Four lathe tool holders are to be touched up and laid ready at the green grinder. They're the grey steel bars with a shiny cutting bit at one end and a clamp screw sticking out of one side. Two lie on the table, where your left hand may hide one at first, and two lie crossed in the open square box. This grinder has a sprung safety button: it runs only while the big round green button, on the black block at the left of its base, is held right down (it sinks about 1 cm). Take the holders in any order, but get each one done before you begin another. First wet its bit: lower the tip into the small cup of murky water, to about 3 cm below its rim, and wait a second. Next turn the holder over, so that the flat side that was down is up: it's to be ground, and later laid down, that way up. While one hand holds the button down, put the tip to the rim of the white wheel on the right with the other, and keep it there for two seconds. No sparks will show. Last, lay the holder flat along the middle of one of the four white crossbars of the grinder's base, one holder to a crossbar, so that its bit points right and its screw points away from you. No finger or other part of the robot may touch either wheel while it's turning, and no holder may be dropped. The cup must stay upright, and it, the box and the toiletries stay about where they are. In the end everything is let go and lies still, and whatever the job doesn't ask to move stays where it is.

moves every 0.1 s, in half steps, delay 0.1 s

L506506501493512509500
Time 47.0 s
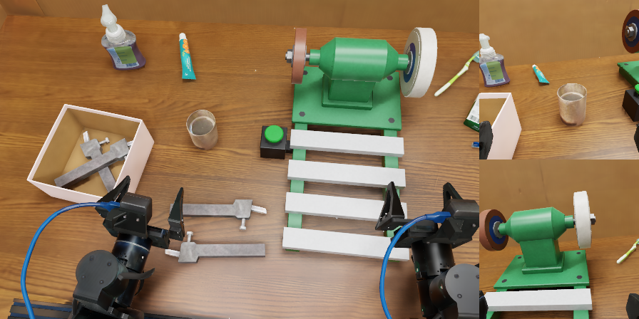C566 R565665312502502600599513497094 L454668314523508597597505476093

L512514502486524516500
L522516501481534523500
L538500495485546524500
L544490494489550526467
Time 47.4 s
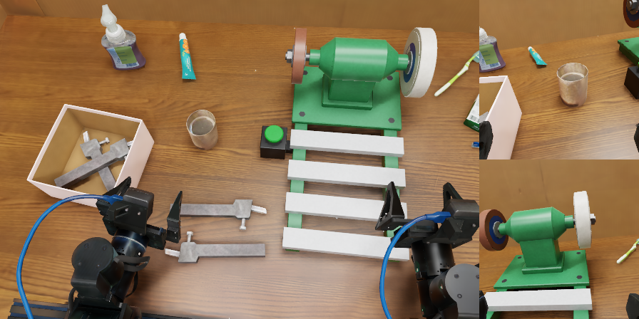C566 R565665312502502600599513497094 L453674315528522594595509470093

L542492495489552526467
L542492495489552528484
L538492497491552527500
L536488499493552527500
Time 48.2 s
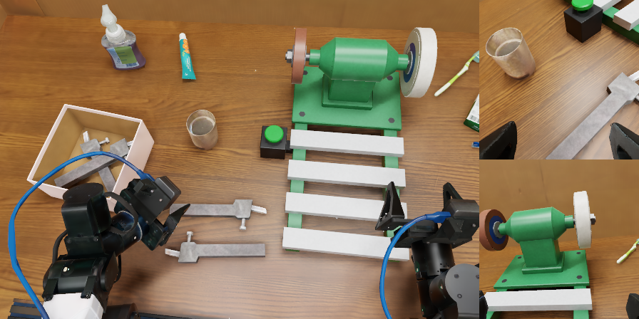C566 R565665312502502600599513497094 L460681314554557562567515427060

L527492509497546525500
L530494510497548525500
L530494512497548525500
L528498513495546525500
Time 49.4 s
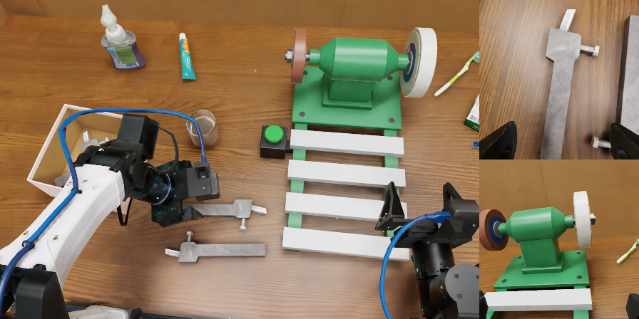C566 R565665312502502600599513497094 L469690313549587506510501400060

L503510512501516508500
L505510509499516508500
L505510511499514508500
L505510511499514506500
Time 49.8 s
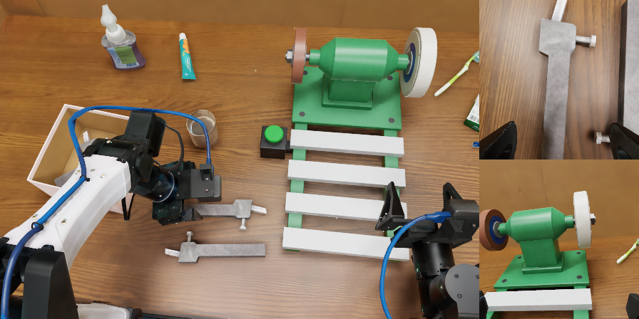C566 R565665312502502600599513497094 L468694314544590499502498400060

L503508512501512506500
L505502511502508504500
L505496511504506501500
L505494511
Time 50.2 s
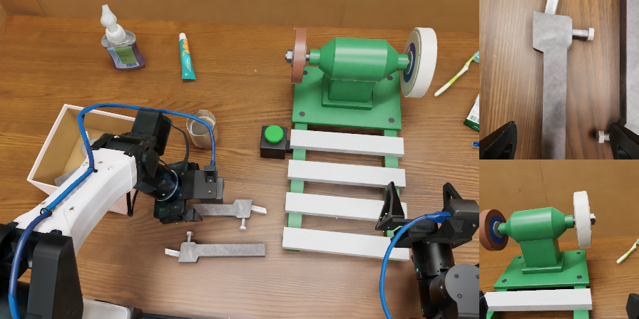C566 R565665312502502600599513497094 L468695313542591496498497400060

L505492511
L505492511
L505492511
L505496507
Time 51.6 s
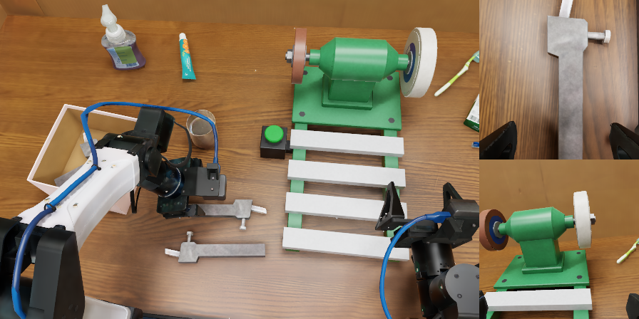C566 R565665312502502600599513497094 L469699315542591498496500400060

L496552482
L496556480494500501500
L495546478492500501500
L495540478492500501500
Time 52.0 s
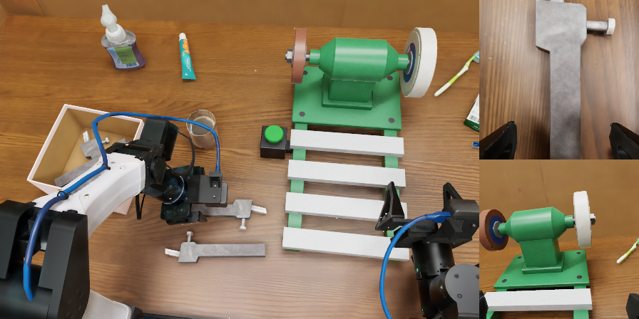C566 R565665312502502600599513497094 L469704316542591499496500400060

L496534482
L496534480
L496532480
L496528480
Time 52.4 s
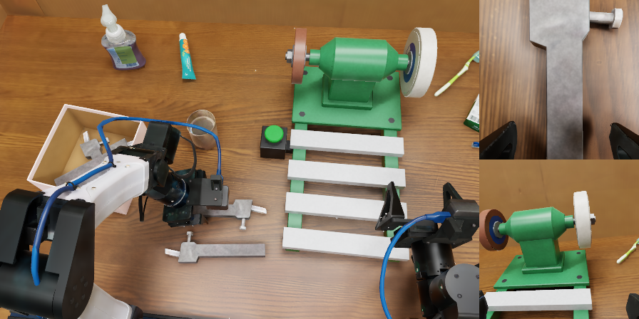C566 R565665312502502600599513497094 L469708316542591498496499400060

L498522486
L501516492
L501512494
L501508496
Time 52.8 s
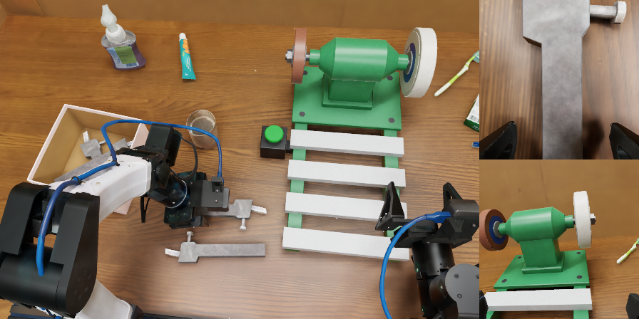C566 R565665312502502600599513497094 L469711315542591496496497400060

L500504498
hold
hold
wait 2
L499504496
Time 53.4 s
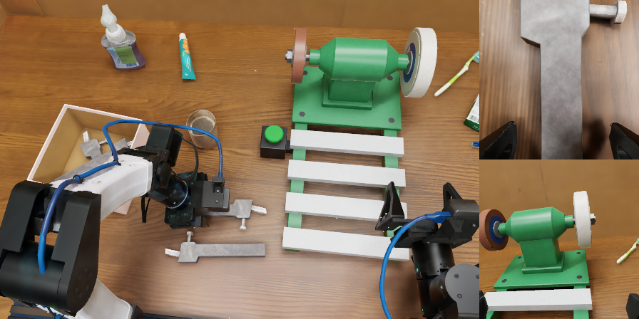C566 R565665312502502600599513497094 L470711315542591496496498400060

L499504496
L499504494
L499504494
L499502494
L499502494
L499502494
L499502496
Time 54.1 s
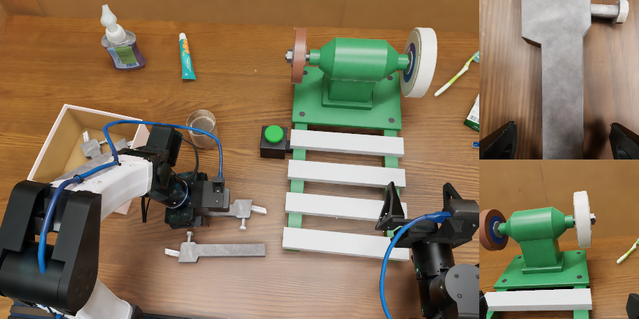C566 R565665312502502600599513497094 L470711315542591496496498400060

hold
hold
hold
L500500500500500500460
L500500500500500500460
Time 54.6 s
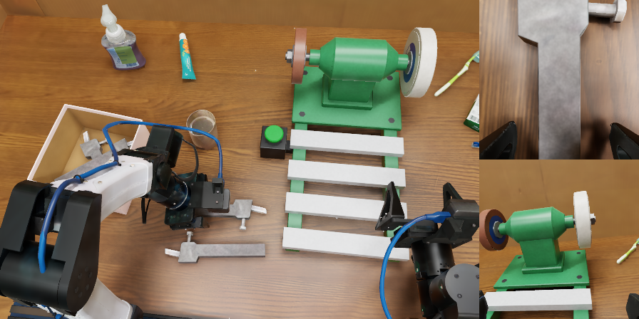C566 R565665312502502600599513497094 L470711315542591496496497400049

L500500500500500500462
L499500496500500500476
L499500496500500500476
L499500496500500500476
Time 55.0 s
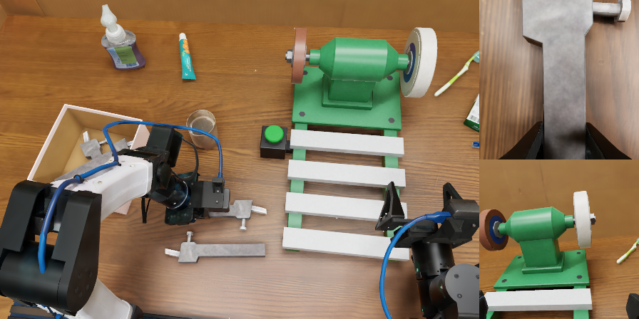C566 R565665312502502600599513497094 L470711315542591497496498400025

R492500503495496507500 L504480514504500499490
R484500504490490513500 L508460531510500497490
R480496504486488516500 L508430533512500497490
R474480503490486517500 L508402535514500496490
R476464503496488517500 L513392543519500494490
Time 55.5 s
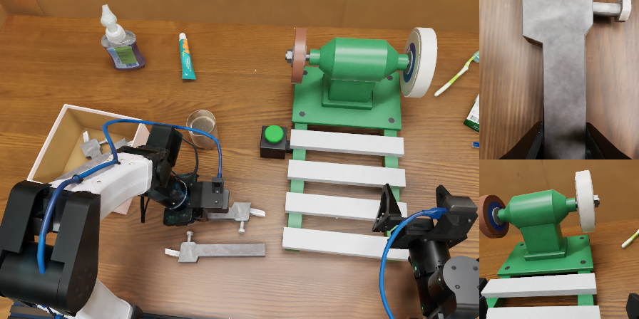C566 R563669313500511599598518498094 L469709313540591492497492400025

R478466503496488517500 L517382552521494489490
R474470503494486519500 L516378550517486488490
R476470503494488517500 L516388544513484488490
R474468505494486519481 L516402546506472485490
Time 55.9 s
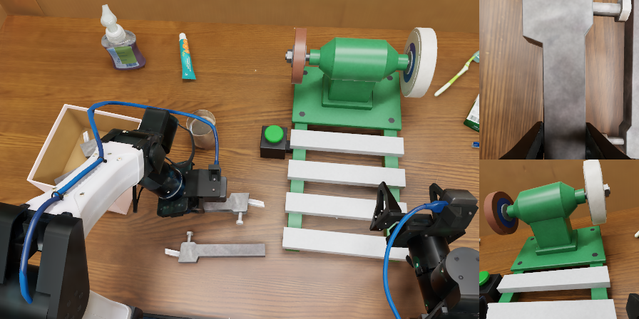C566 R560669313493518598596527502094 L468695314539592493501492400025

R470468506492484519481 L518414544500464484490
R467468506491482521491 L519422542494456483490
R467468506489482524500 L522424544491452479490
R467468506489482524500 L522426550489448479490
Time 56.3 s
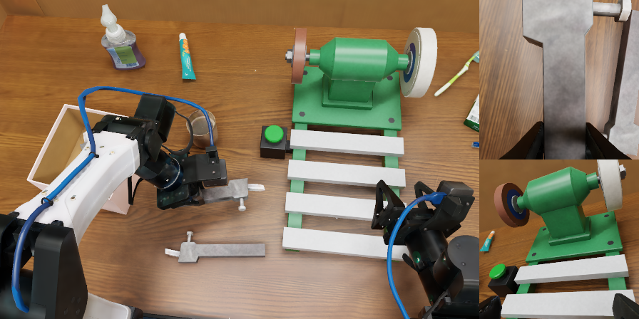C566 R556668314484525596593536506075 L469689316541591493518484403025

R467468506489482526500 L523428552487446477490
R469466506489484526500 L523430554485446478490
R469466508489484526500 L521432554485446478490
R471466508491484523500 L521430554485446478490
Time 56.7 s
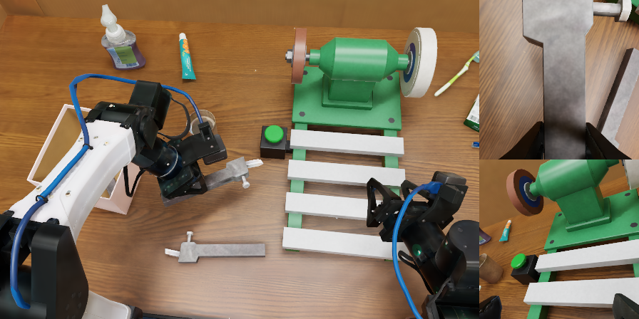C566 R551668314473532591588547509075 L471684320546589495542473413025

R471468508489484524500 L519430554485446476490
R471468508489484524500 L519430554483446476490
R471466508489484526500 L517430554483448476490
R471466508489484526500 L517430552483448476490
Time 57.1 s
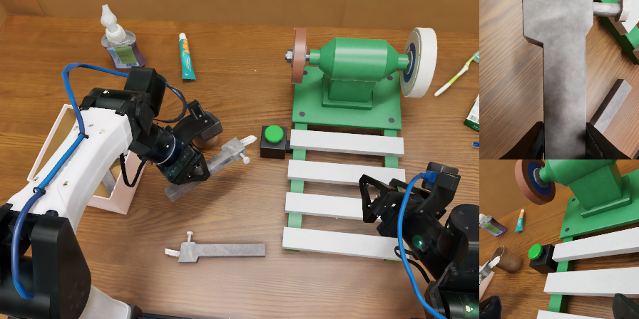C566 R547668315463537585581558510075 L472679325550586497562461431025

R471466508489484524500 L517428552483448476490
R471466508489484524500 L516428550483448476490
R473466509489484524500 L515428553483450476490
R473466509489484526500 L512428551481450474490
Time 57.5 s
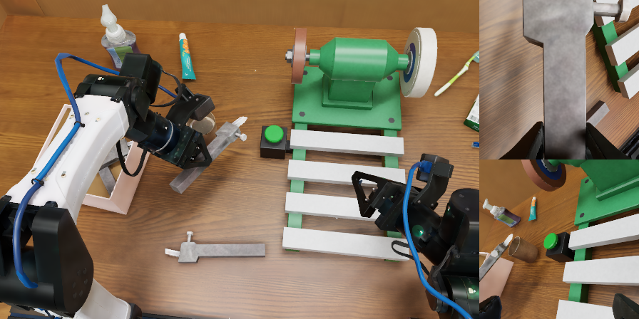C566 R543667316453540578573568509075 L474674329555584499575451455025

R471466510489484526500 L512428551481450474490
R471466508489484526500 L512426549481450474490
R471464508489484524500 L512424547481452474490
R471464508489484524500 L512424547481452474490
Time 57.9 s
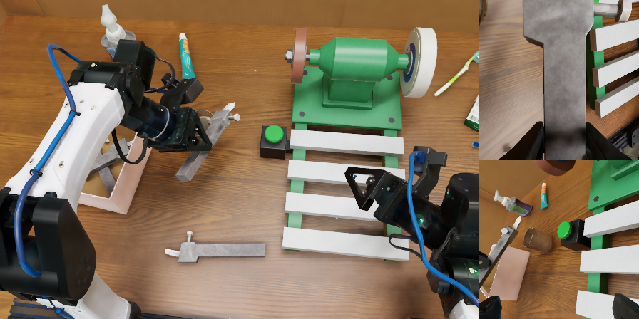C566 R539667317443542571564577506075 L474670334559581501580442483025

R471464508491484523500 L510426547481452474490
R469466508491482525500 L510426545479452474490
R469468508489482526500 L507424543478454472490
R467462508491482525500 L507424543478454472490
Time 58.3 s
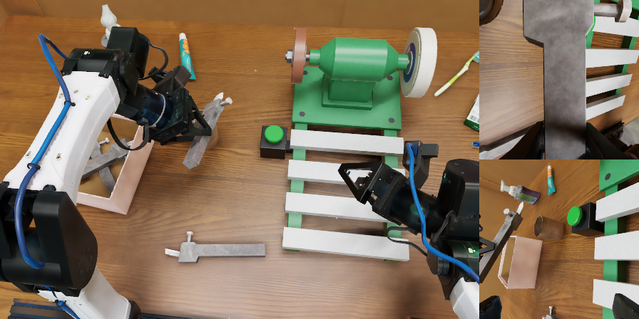C566 R535668317434542562554584501075 L475665338563578503577437512025

R467458510493482525500 L507424543478454472490
R469460510491482525500 L505424542478456472490
R467462510491480525500 L505422540478456472490
R465462510491480525500 L503422540476456473490
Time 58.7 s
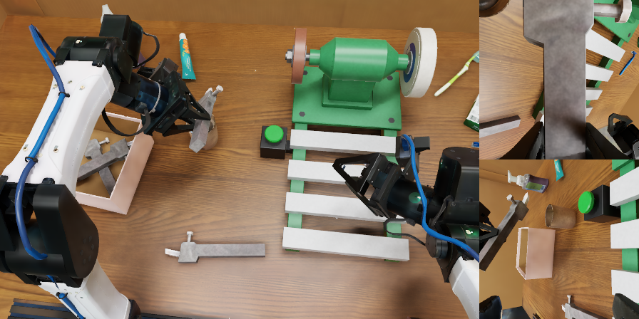C566 R532667318427540555545589496075 L475661342566575506569437536025

R465460508491480525500 L505422540476456473490
R465462508491480525500 L505422538476458473490
R467462508491480525500 L503424536476458471490
R467464506491480525500 L500422534476458471490
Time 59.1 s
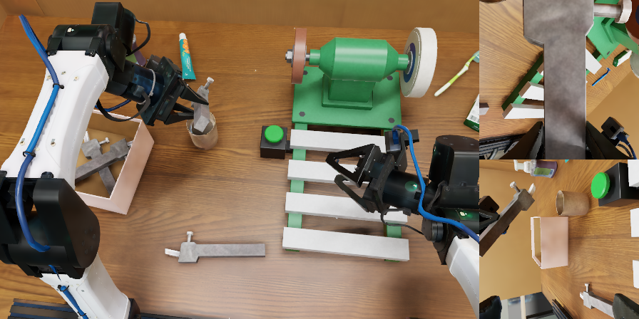C566 R528666319418535545534594490075 L475655347570571509551442563025

R467464506491480525500 L500422534474458471490
R465464506489480526500 L500422532474460471490
R467464506487480526500 L500424532474460469490
R467466506487480526500 L498424531472462469490
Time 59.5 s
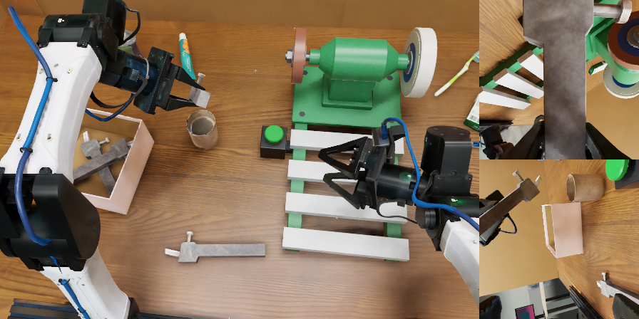C566 R523665320411528537524596484075 L474651351573567512532452582025

R469466506487480526500 L497426527472462469490
R469468506485480526500 L497426527472462469490
R469468506485480526500 L497426525472462469490
R468470504483480526500 L495428525472464469490
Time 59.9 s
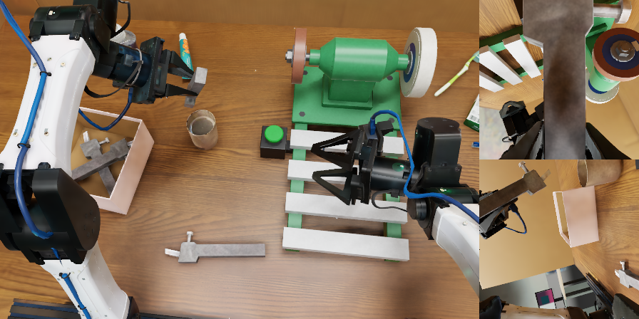C566 R519663322406520529514597479075 L473647354576564514510468594025

R468472502479478525500 L495432523472464467490
R471480498477480523500 L497440525470464468490
R474482499478480521500 L499444526470466468490
R481486494480484517500 L501462522480476472490
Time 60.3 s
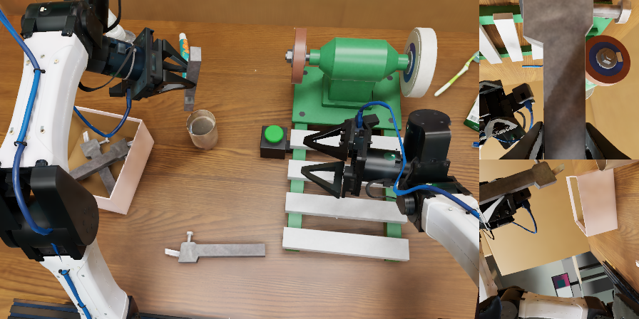C566 R515660324403510521505597477075 L472645357578560516490488599025

R485496492477488511500 L502472518493484479490
R489498491483490508500 L501480510502492482490
R491500491487492506500 L502486500502496484490
R491502491489492505500 L500476498506498485490
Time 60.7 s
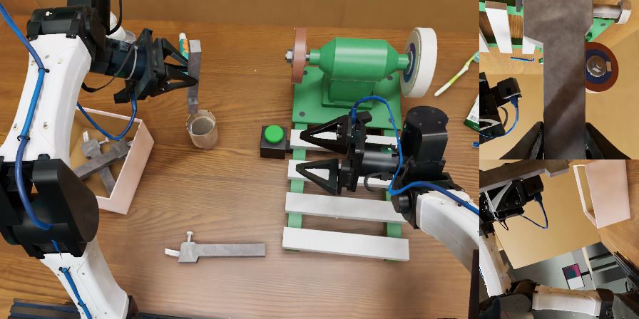C566 R514658324402506517501595470075 L472649359579559517483495598025

R491504491493492505500 L500466498510498487490
R493506491492494503500 L500462498512500486490
R493508491490494503500 L500458498512500486490
R493504493494494503500 L500456498512500486490
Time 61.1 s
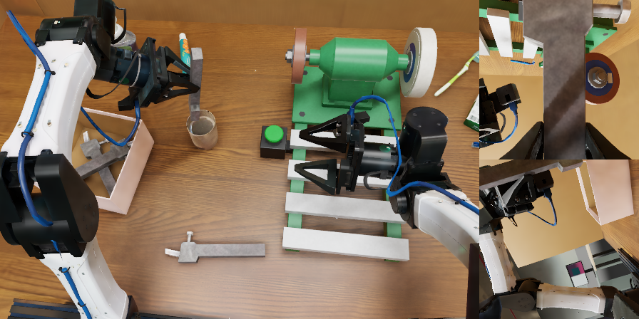C566 R514658324401505516499595468075 L472654359579559516482498598025

R493506493494494503500 L500450500514500486490
R495504495496496501500 L502446500514500486490
R498502496 L502442500514500486490
L502440500515500488490
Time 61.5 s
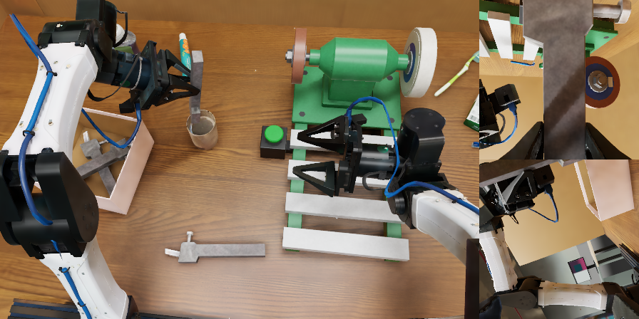C566 R513659323401505514499593464075 L472655359579559516481498598025

L502440498515500488490
L502440498517500488490
L502442498515500488490
L501452496511502491490
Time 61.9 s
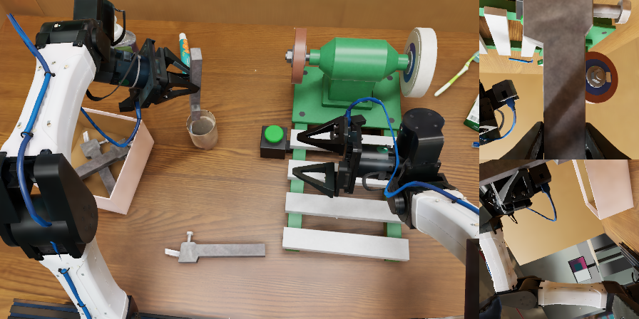C566 R513659323401504514499594465075 L472653360580556518481496598025

L504472498505502493490
L502488502
L499494504
L499496504
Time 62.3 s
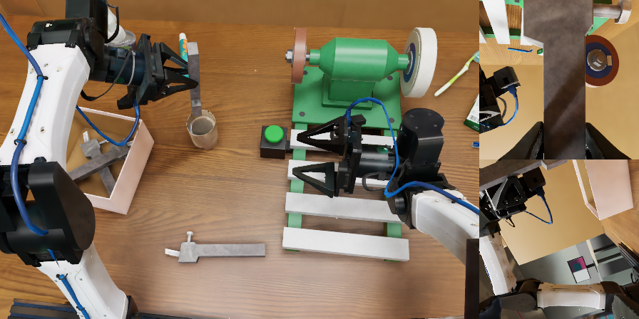C566 R513659323401505514500594465075 L472648359583553519481494598025

L499498504
hold
hold
L498504502
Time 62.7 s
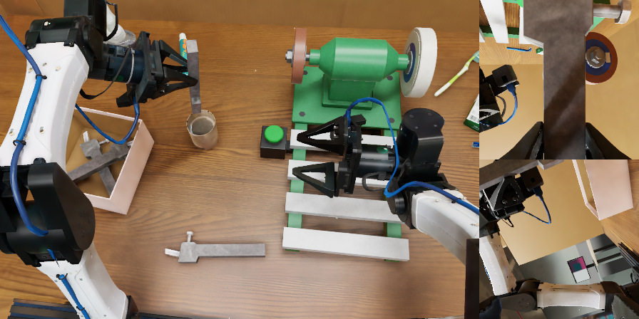C566 R513659323401505514500594465075 L472647359583552520481493598025

L498506502
L498506502
L498506502
L500506502
L499526506502498502490
L499548510502496502490
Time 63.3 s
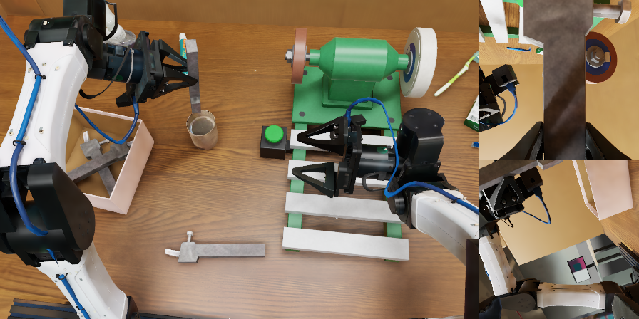C566 R513659323401505514500594465075 L472647360583552521481491598025

L499574504498496502490
L499582490492494501490
L498558488492494501490
L498548486492494501490
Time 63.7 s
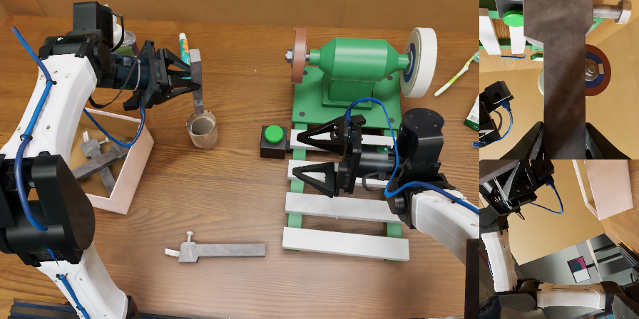C566 R513659323401505514500594465075 L472658362583552523480489597025

L498538488494496501490
L498538488494496501490
L498534488494496503490
L498530488494496503490
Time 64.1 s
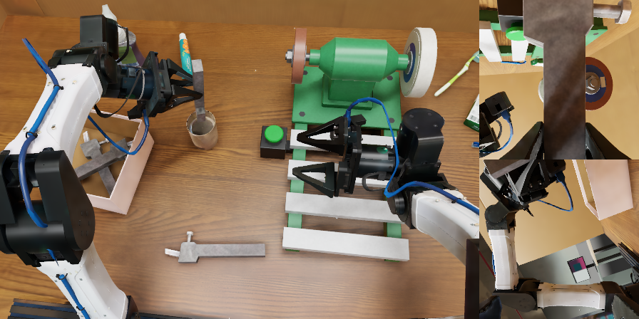C566 R513659323401505514500594465075 L472662362583551523480488597025

L498530488494496503490
L498530488494498503490
L498530488494498503490
L499532490494498503490
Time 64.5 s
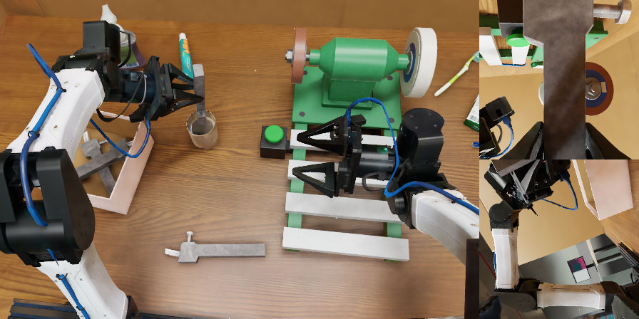C566 R513659323401505514500594465075 L472665362583551524480488597025

L499532490494498503490
L499528490494498501490
L497526490492498501490
L498524488492498501490
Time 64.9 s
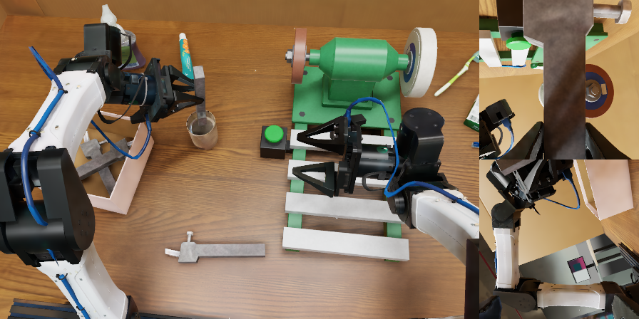C566 R513659323401505514500594466075 L472666362583551524479488597025

L499524490492498501490
L498524488492498501490
L499518492494498503490
L499510496
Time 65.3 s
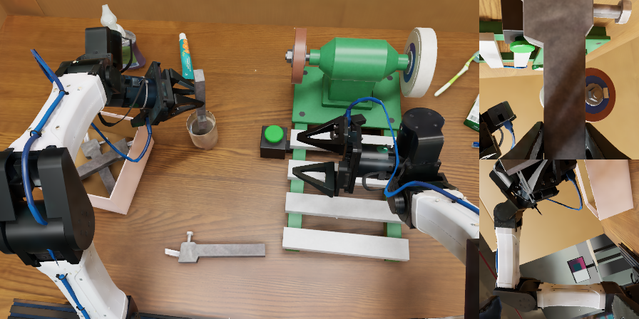C566 R513659323401505514500594466075 L472668360583552523479490597024

L498504500
hold
hold
hold
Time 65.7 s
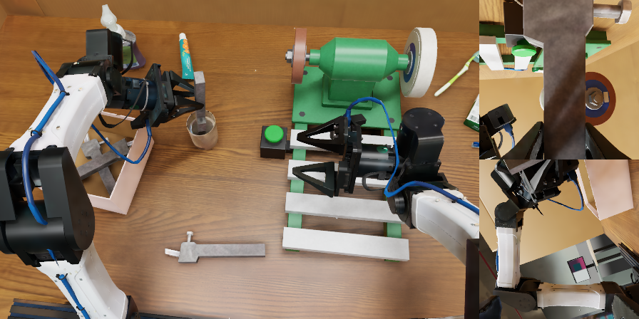C566 R513659323401505514500594466075 L472669360582553523479491597024

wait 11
L501484506504500499490
L502472512508500499490
L500456512508500499490
L502442512510500499490
L502424512514502498490
L501412510516502498490
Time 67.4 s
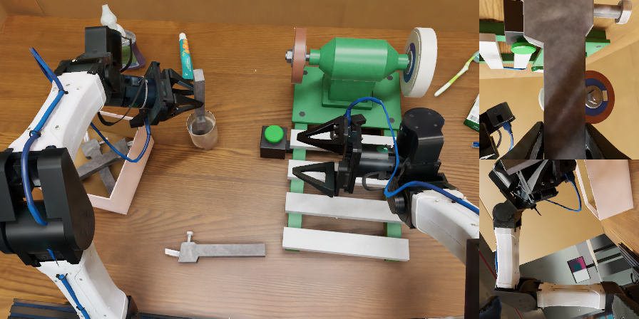C566 R513659323401505514500594466075 L472667361582553523478491597024

L504388499524508495490
L507370491533512492490
L519388475545518488490
L527414460555522485490
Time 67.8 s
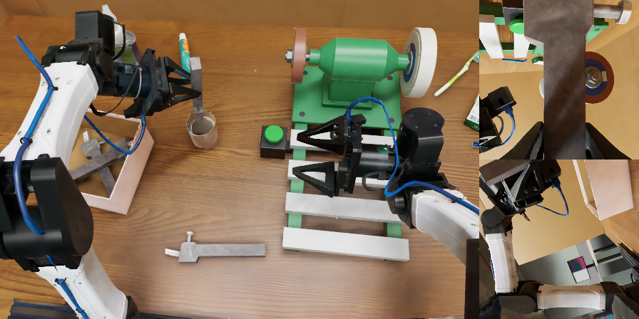C566 R513659323401505514500594466075 L472654360583550525481483597024

L535452445555524485490
L540488434544526484490
L540504434542526485490
L546506432543528487490
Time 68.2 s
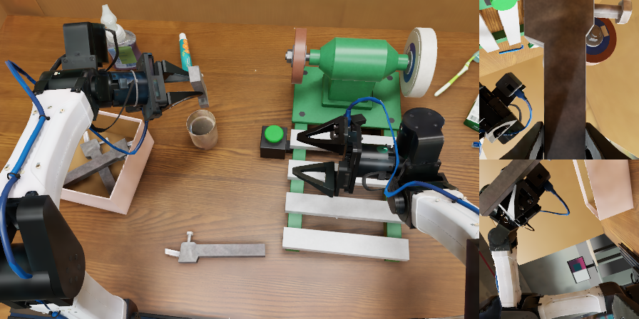C566 R513659323401505514500594466075 L476651353588536530487457589024

L548502429545530486490
L548498429547530486490
L546500430547528486490
L543504428545528486490
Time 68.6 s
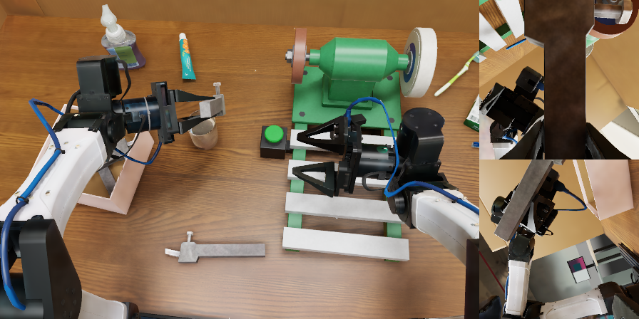C566 R513659323401505514500594466075 L482654343593523527494436576024

L543506428541528487490
L542508430541526489490
L544510434541524489490
L544512436537524489490
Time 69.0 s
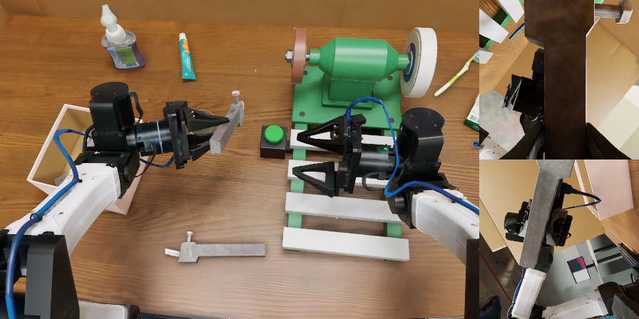C566 R513659323401505514500594466075 L488655333597510520497417555024

L531510456519516494490
L530510466513512494490
L531508478518508496490
L534510482516508496490
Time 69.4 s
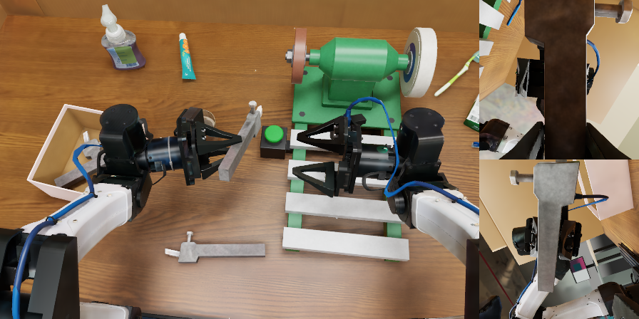C566 R513659323401505514500594466075 L492655326599503512498410543024

L530520486508506499490
L526520497502502500490
L522516501502500500490
L521514505504498499490
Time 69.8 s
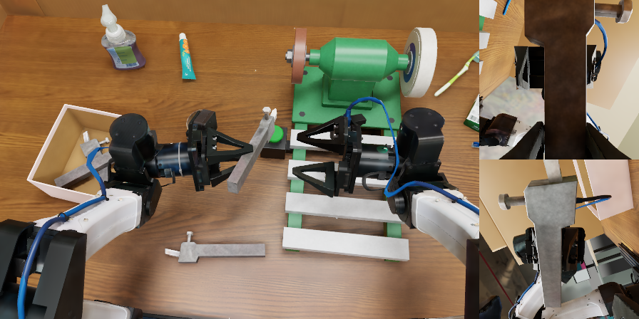C566 R513659323401505514500594466075 L497655322600500506498407536024

L521514507
L523514507502494500490
L522512511502494500490
L514514516500490502490
